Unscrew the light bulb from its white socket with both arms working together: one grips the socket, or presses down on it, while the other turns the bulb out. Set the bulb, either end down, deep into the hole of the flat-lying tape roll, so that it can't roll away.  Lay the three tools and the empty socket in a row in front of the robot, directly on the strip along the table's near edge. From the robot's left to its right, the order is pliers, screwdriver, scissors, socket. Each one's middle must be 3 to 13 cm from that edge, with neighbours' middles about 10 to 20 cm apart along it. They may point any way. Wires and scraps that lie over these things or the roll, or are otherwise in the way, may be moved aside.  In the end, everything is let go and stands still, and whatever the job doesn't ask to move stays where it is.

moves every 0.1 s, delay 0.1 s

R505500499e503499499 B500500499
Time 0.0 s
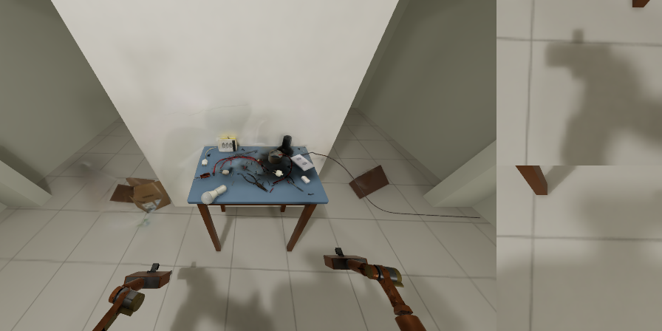C543 R613735319503591542600498498084e616646206 L389739304502591542600498500084e384643194 E500544

R521499494500502499500e513497495 L502497504
R543498486499505497500e526494490 L501497505
R564495479498506496500e539489485 L501498503
R581489474499507495500e551482481 L501498503
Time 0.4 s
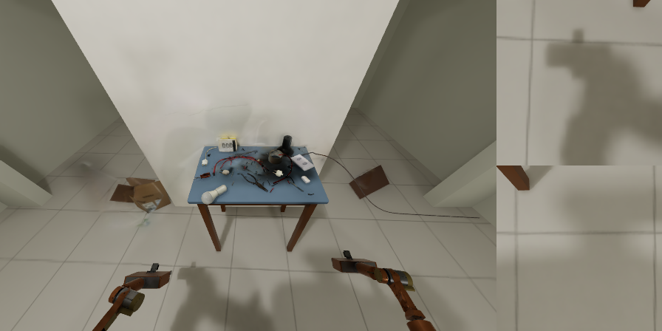C543 R630734314508591541600494493084e627643202 L389739304502591542600498500084e384643194 E500544

R595481470499508494500e561474478 L501499503
R603472467498508493500e568465477 L501499502
R605460469499508492500e573454478
R603449472499506492500e576442481
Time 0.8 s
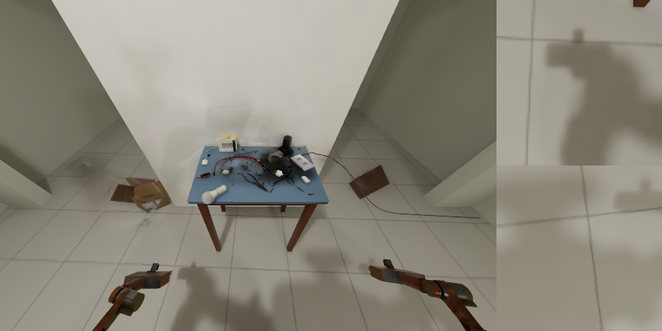C543 R673722300523590537597484480084e654627194 L389739304502591542600498500084e384643194 E500544

R597439478499504492500e576431487
R585431485499503493500e573421495
R569427494498500493500e567413505
R551427503497498494500e560408517
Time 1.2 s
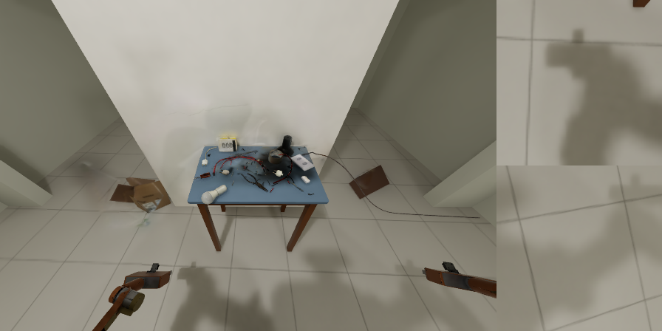C543 R710694293534588534593474475084e684596192 L389739304502591542600498500084e384643195 E500544

R532432511496497496500e551406530
R512441516494495498500e541408543
R494452518492494500500e530413555
R478466518491494501500e519422564
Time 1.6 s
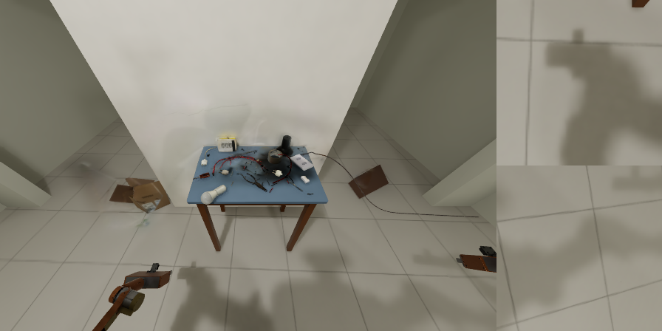C543 R717668299534589530594470482084e702559208 L389739304502591542600498500084e384643194 E500544

R465479514489494502500e509434571
R455491508487494503500e501446575
R450501500486495504500e493459575
R448508493486496504500e488471572
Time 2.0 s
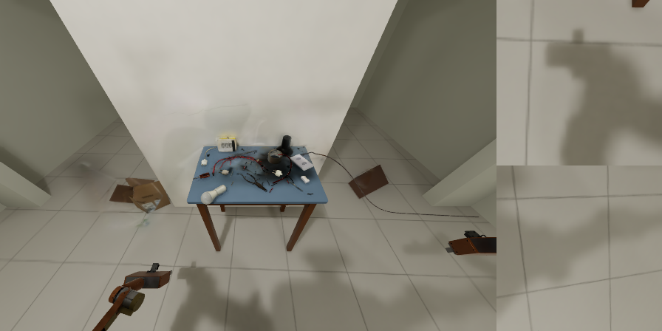C543 R698662304527595516596473494084e704535238 L389739304502591542600498500084e384643194 E500544

R450512486486497504500e484481567
R453514480486497504500e483491558
R459513480488498503500e484497549
R467511480490498502500e485501539
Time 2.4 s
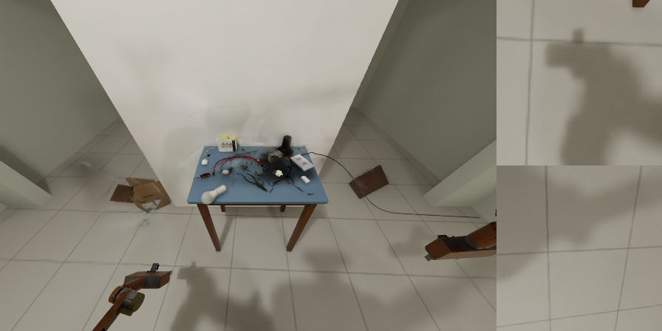C543 R678668297522598498598478502084e699528262 L389739304502591542600498500084e384643194 E500544

R477508484492499502500e489502527
R487505491496500501500e493502516
R496502496e497501506
hold
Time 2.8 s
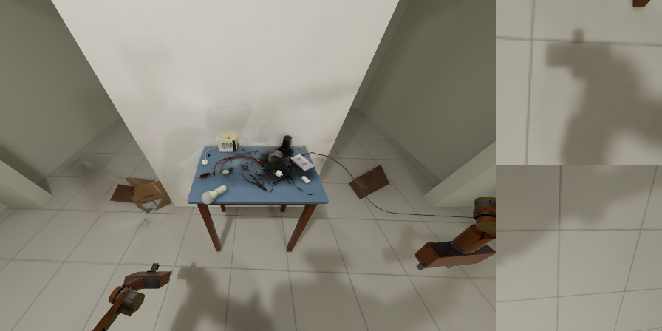C543 R671670292520598492598481504084e695528271 L389739304502591542600498500084e384643194 E500544

hold
hold
hold
R483487509501500502460 L507479507501506500460
R467475518503500505460 L514458514502513499460
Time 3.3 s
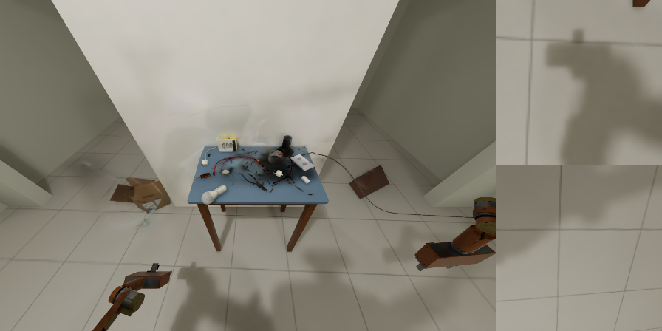C543 R669668293519598491598481504063e695528271 L390735305504591542600498496063e381643195 E500544

R463472522504500506481 L516452517502514499481
R464472522504500505500 L515453516502514499495
R463471522505499505500 L516453517502515499500e468496516
R463471521505499506500 L515452517502514499500
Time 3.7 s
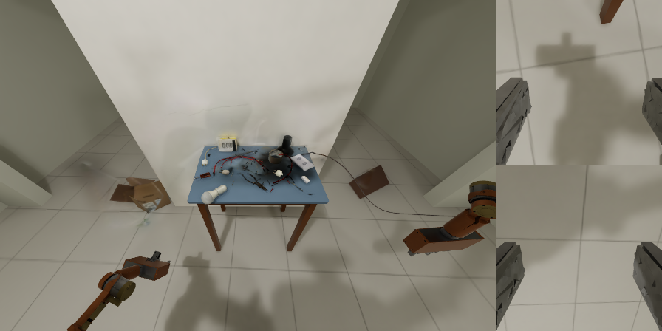C543 R652656303511599499599490504044e696527269 L397714312515589542597496474045e370642200 E500544

R464472521504500506500 L516452517503514499500
R464472521504500505500 L516452517503515500500
R463471521504500505500 L516452517502515500500
R463471522504500506500 L516451517502514499500
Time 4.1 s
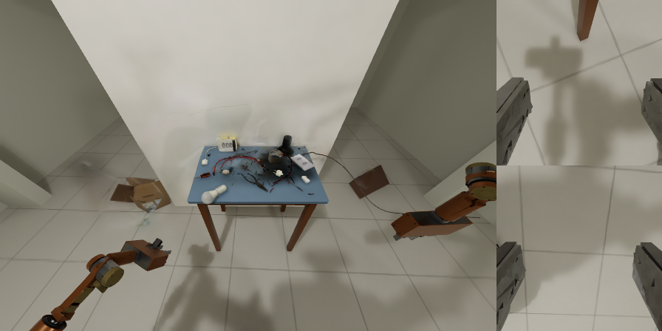C543 R636644312502600505600498503044e695525270 L405693320526588541588496453044e359641211 E500544

R463471522504500506500 L516451518502514499500
R463472521504500505500 L516452518503514499500
R463472520504499505500 L516451518503514499500
R463471520504499505500 L516451517502515499500
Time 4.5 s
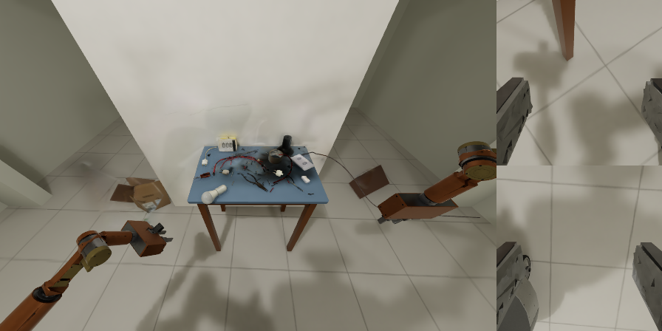C543 R620632322493599511600506503044e691522276 L412672327536586537576496435044e351639229 E500544

R464471521504500505500e486485516 L516451518503515499500
R463472521504499506500e485484516 L516451518503514499500
R463471521504499506500 L516451518502514499500
R464472520504500505500 L517450519503514499500
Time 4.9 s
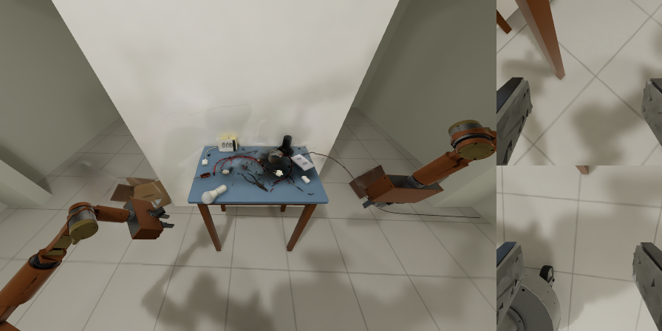C543 R605619330485598516599514504044e685517283 L420652333545584530560497420044e348635252 E500544

R463472521504500505500 L517449519503514499500
R463471521504500505500 L516450518503514499500
R463471520504500505500 L516450517503515499500
R463472520504499505500 L517450517502515499500
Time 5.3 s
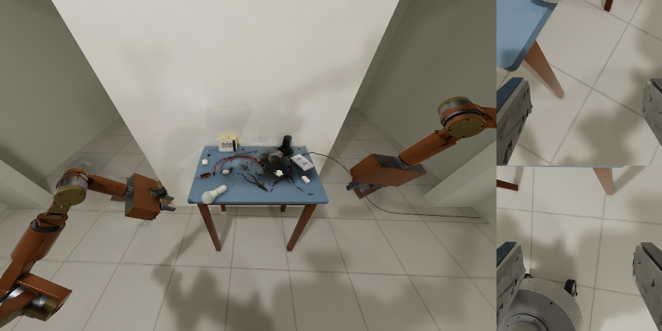C543 R588607340478595522598521505044e679513289 L427630340552582522540499408044e349628273 E500544

R480484511502499503500 L510471511502508499500
R496496502 L502492504
hold
hold
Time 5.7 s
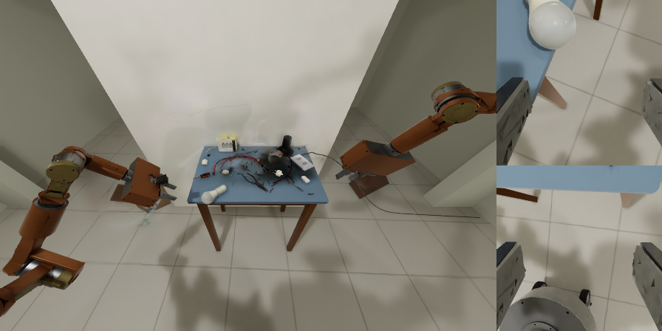C543 R582602343474594524597525507044e675511292 L430623343555581520533500406044e351623284 E500544

B505499500
B510499500
B515498499
B518497500
B518496500
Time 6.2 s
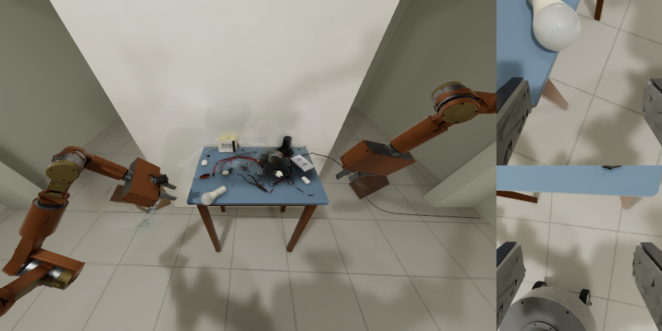C544 R582603343474594524597525507044e675512292 L429624342555581520533500406044e351624283 E500544

B518496500
B518496500
B518496500
B519496500
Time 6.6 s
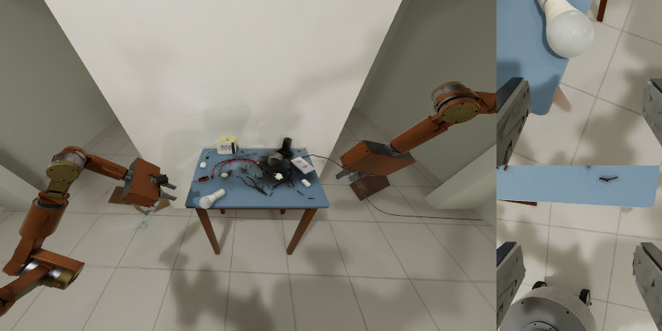C544 R585601338474594524597525507044e678510287 L432622337555581520534500406044e354622278 E500544

B519496500
B519496500
B519496500
B518496500
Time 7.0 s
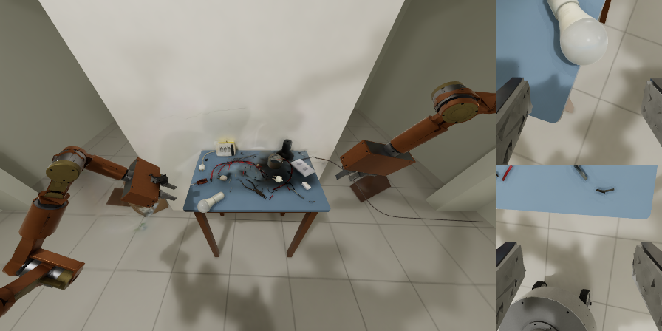C544 R584601342474594524597525507044e677510291 L432622342555581520533500406044e353622283 E500544

B518496500
B518496500
B518496500
B519496500
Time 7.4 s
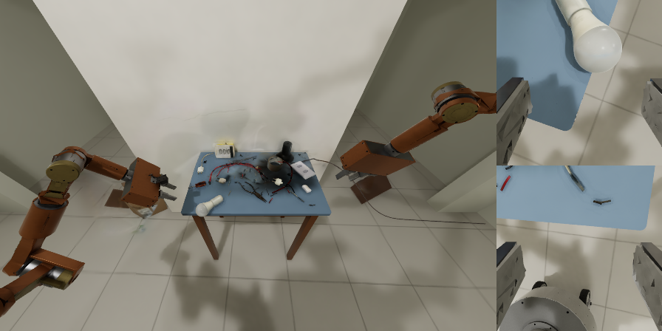C543 R581601342475594525597525505044e673510290 L428622344555581519532500405044e349622285 E500544

B519496500
B519496500
B518496500
B518496500
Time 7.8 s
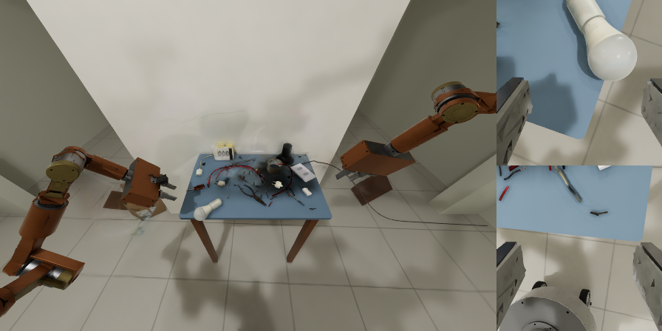C545 R582608343474594524597525506044e675517292 L429629344555581520533500406044e351629284 E500544

B518496500
B518497500
B519497500
B519496500
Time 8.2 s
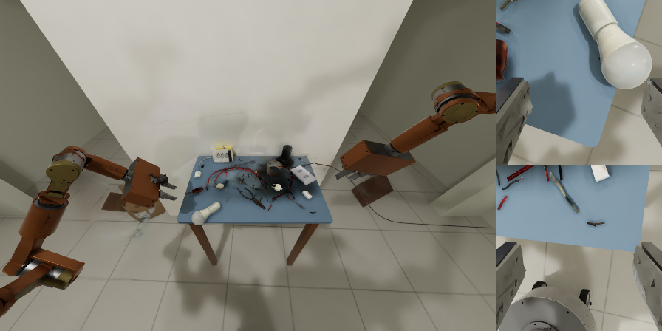C544 R582604341474594524597525506044e675513290 L430625341555581520533500406044e351625281 E500544

B519496500
B518496500
B518496500
B518496500
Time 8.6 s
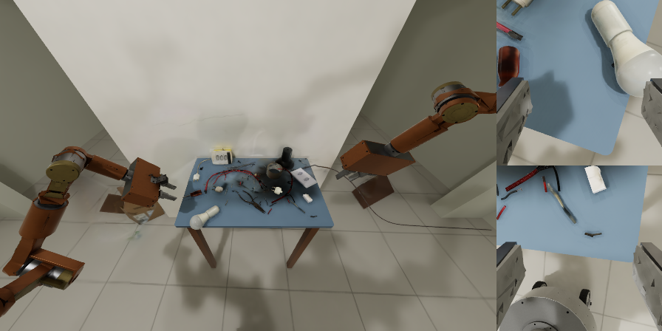C544 R579602341474594524597525507044e672511291 L426623341555581520534500406044e348623281 E500544

B518496500
B519496500
B519496500
B519496500
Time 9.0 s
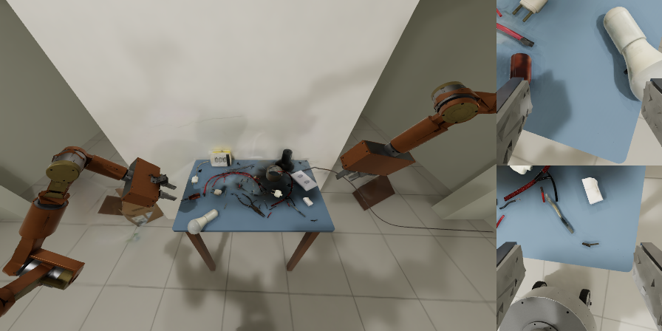C544 R585603343474594524597525508044e679512294 L433624342554581520534500406044e355624281 E500544

B518496500
B518496500
B518496500
B518496500
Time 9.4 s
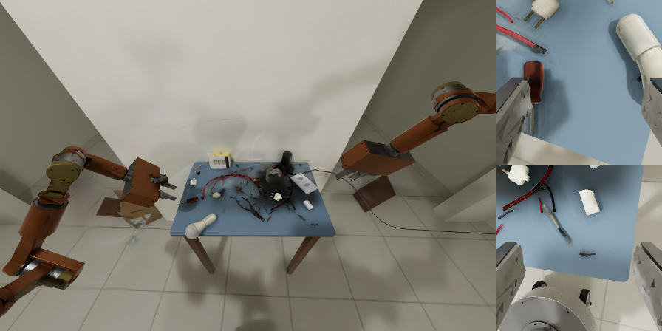C545 R581606343474594524597525507044e675515292 L429627342555581520534500406044e351627282 E500544

B519496500
B519496500
B519496500
B518496500
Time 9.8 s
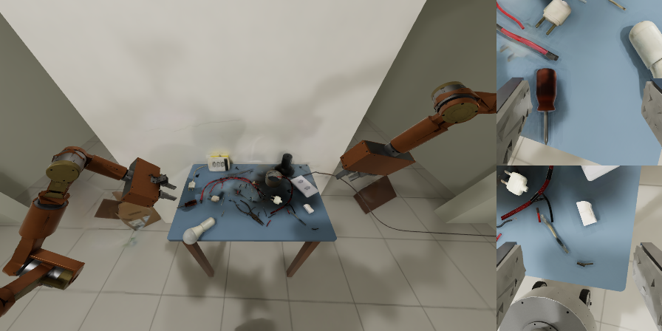C544 R588605346474594524597525507044e681514296 L435626345554581520534500406044e357626284 E500544

B518496500
B518496500
B518497500
B519497500
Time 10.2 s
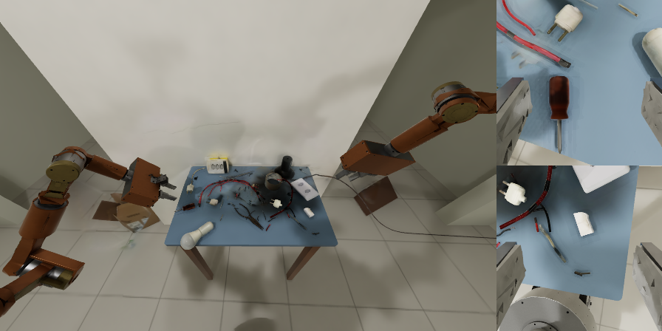C544 R581603346475594524597525506044e674512295 L429624347555581519533500405044e350624288 E500544

B519496500
B519496500
B518496500
B518496500
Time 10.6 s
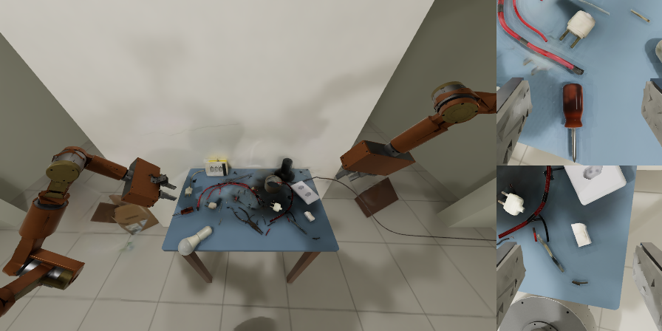C544 R581603345474594524597525506044e674513293 L429625346555581519533500406044e350624286 E500544

B518496500
B518496500
B519496500
B514497500
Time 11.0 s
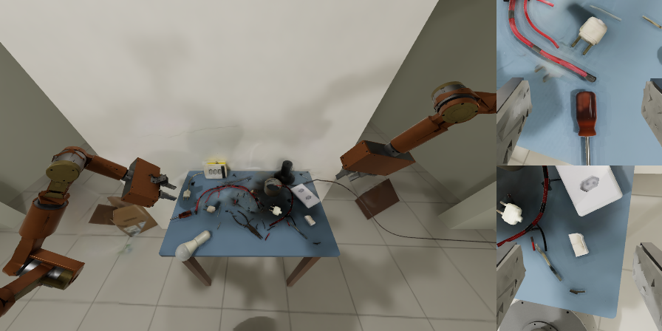C544 R582605342474594524597525507044e675514291 L429626341555581520534500406044e351626281 E500544

B509498500
hold
hold
hold
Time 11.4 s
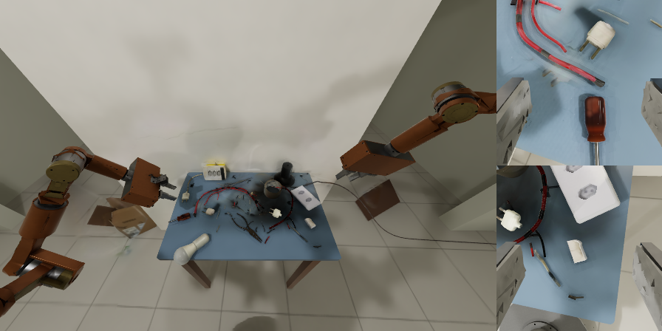C544 R582599342474594524597525506044e675508291 L430620343555581519533500406044e351620284 E500548

E500590
E500590
E500543
E500508
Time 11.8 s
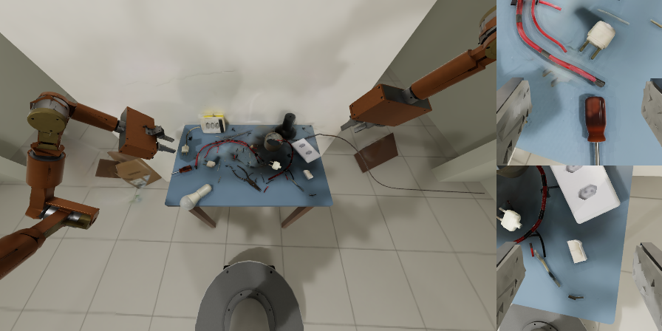C561 R581600343474594524597525506044e674509292 L429621343555581520533500406044e350621284 E500561

hold
hold
R497504505500501499500e494500507
R491514517497504495500e477503525
R481528528494506492500e456510546
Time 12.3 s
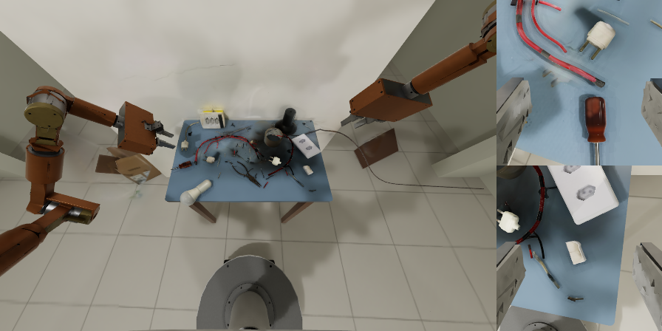C562 R581602346478595523598522502044e668511298 L429620343555581519533500406044e350620284 E500562

R467543531492507490500e439523558
R455557525490508489500e427539561
R447566511488509491500e424552554
R446567497488508493500e429557541
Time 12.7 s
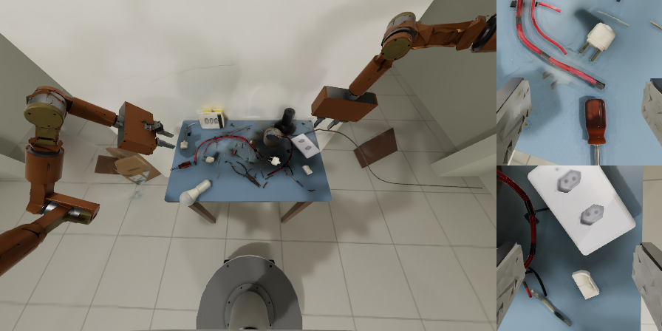C562 R563624358495599511599507487044e643523319 L429620343555581520533500406044e350620283 E500562

R454557489490506494500e442552526
R472536489493504497500e465535513
R489514494497502499500e487514504
R499503499
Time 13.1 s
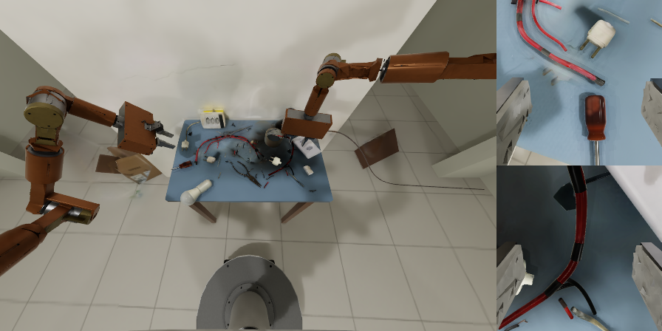C562 R550641353500600500598500480044e626539328 L429620343555581520533500406044e350620284 E500562

hold
hold
hold
R500506500500500500484
R500512500500500500484
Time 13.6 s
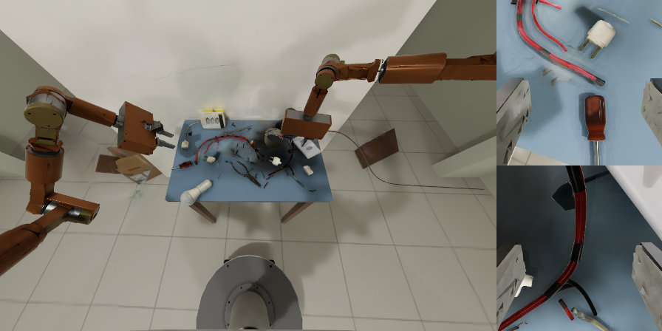C562 R550641354500600501598500480033e625540328 L429620343555581520533500406044e350620284 E500562

R500513500500501500495
R501513500
R501514500
R500513500
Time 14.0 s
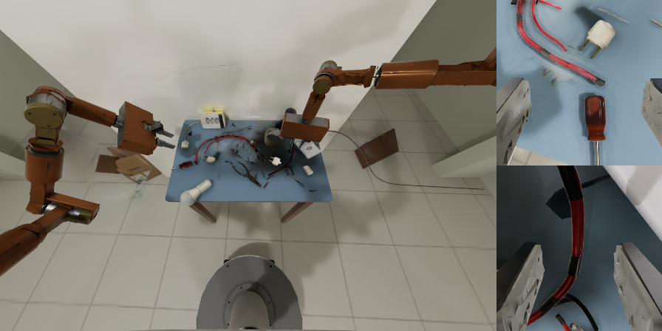C562 R551647354501600501598500479028e624543328 L429620343555581520533500406044e350620284 E500562

R500513500
R500514500
R501513499
R501512499
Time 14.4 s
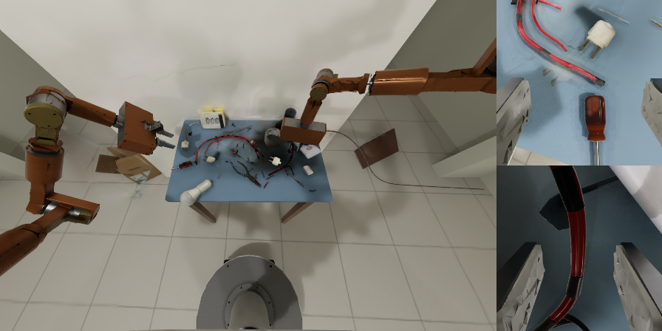C562 R551652354501600501598500478028e624546329 L429620343555581520533500406044e350620284 E500562

R500512500
R500511500
R500509500
R500506500
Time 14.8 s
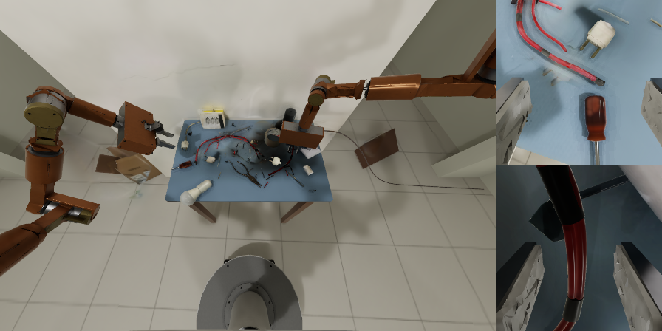C562 R551657354501600501598499478028e623549329 L429620343555581520533500406044e350620284 E500562

R500505499
R500503500
hold
R501500500500501500472
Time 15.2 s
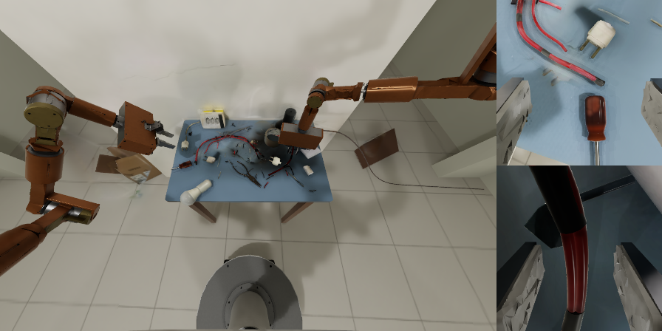C562 R551658354501600500598499478028e622549329 L429620343555581520533500406044e350620284 E500562

R501500499500501500472
R500500500500500500492
R500500500500500500493
R500500499500500500493
R501500500500501500493
R500495500
R500490500
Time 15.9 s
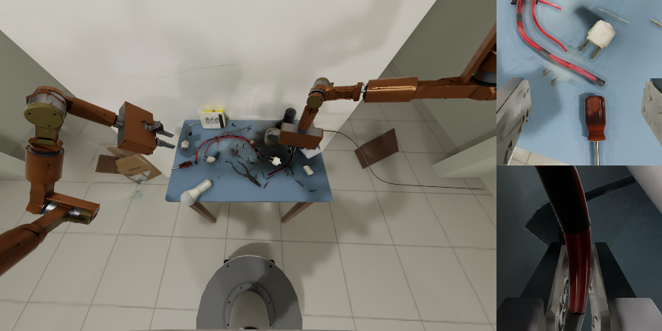C562 R550658354501600501598499478007e623549329 L429620343555581520533500406044e350620284 E500562

R500484500
R500479500
R500487501
R501496501
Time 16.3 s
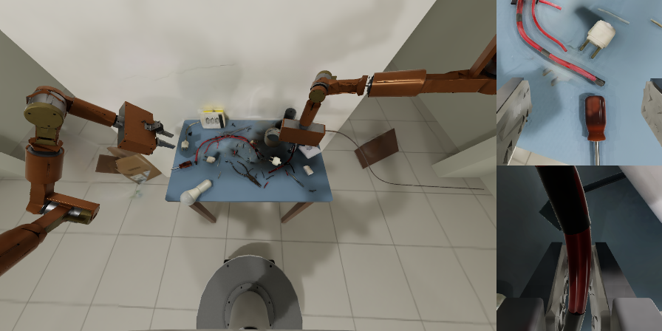C562 R550651355500600501598500478007e623546329 L429620343555581520533500406044e350620284 E500562

hold
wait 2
R502501497500502500493e502500500
R506501491500507500493e507498498
R510501485500513500493e512497497
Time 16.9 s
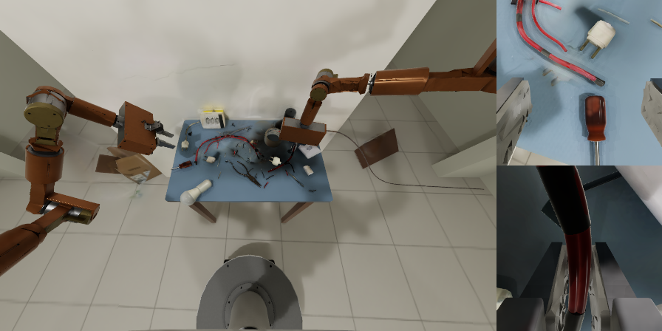C562 R551651352501600500596500473007e625545328 L429620343555581520533500406044e350620284 E500562

R514501480500516500493e516496496
R514500479500517500493e516495496
R512500482500514500493e514496496
R508500488500508500493e509498497
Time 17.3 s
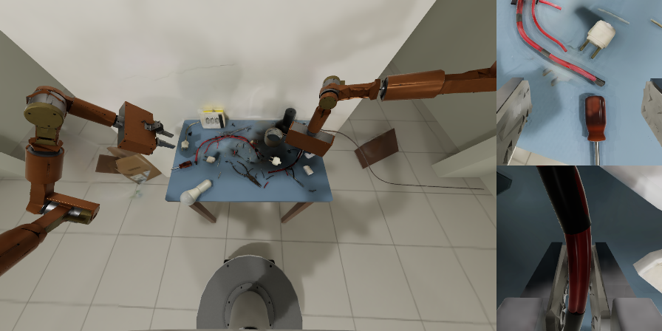C562 R557652344501600500587499450007e630543327 L429620343555581520533500406044e350620284 E500562

R503500495500503500493e504499499
hold
hold
hold
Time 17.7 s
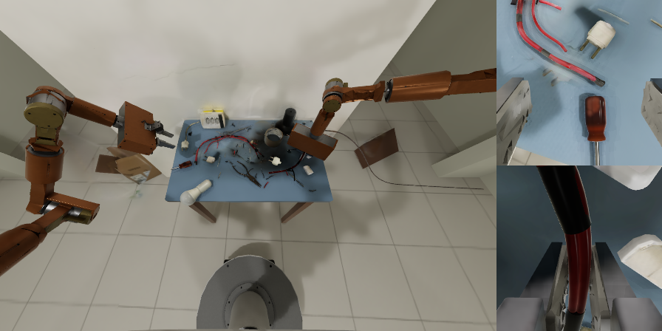C562 R557652342501600500585499448007e632544327 L429620343555581520533500406044e350620284 E500562

hold
R501506500
R500513500
R500515500
R500512500
R500508500
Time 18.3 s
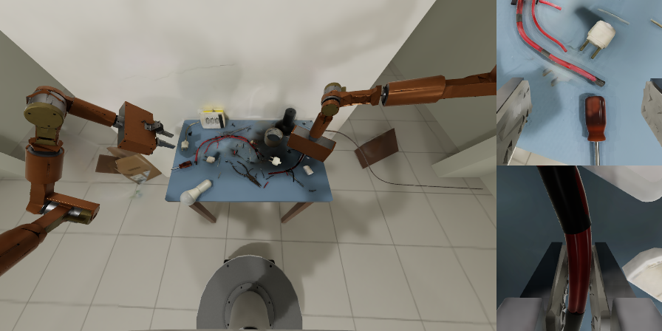C562 R558656343501600500585500448007e632545327 L429620343555581520533500406044e350620284 E500562

R500505500
R500503500
hold
R501500499500500500514
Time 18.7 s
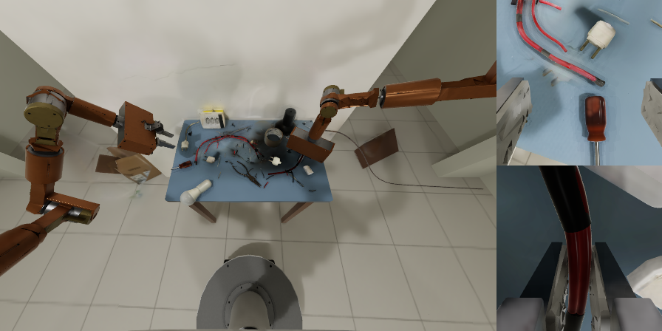C562 R558658343501600500585500448007e631547327 L429620343555581520533500406044e350620284 E500562

R500500500500500500513
hold
hold
hold
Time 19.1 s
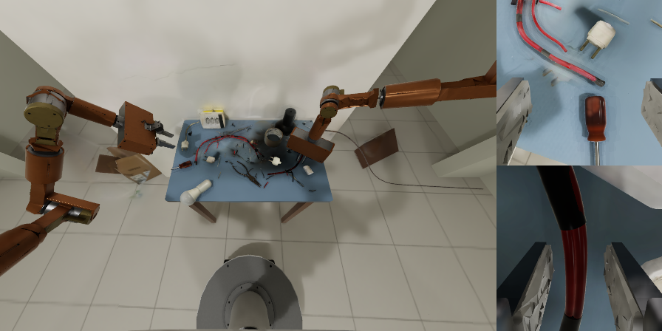C562 R558658343501600500585500448020e631546327 L429620343555581520533500406044e350620284 E500562

hold
R500494500
R500487500
R500480500
R500475500
R488475497500492500534
R476478494500484500534
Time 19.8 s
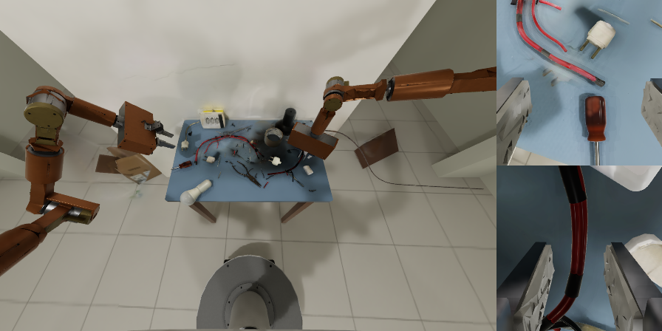C562 R557648342501600500588499452040e630541327 L429620343555581520533500406044e350620284 E500562

R472479492500482500513
R472479493500482500500
R484488496500466501500
R496497499500451501500
